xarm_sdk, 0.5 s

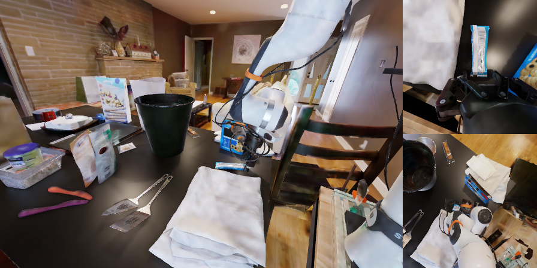R 406 -184 14, 15 9 -98, 54 -84 0, 81. Camera 218 419 430, 53 -74 -41, -80 -60 4
arm.set_servo_cartesian([406.2, -184.2, 13.9, 179.8, -10.0, 32.6])
arm.set_gripper_position(768)

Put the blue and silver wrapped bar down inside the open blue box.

arm.set_servo_cartesian([403.4, -182.5, 8.9, 180.0, -10.0, 32.6])
arm.set_gripper_position(765)
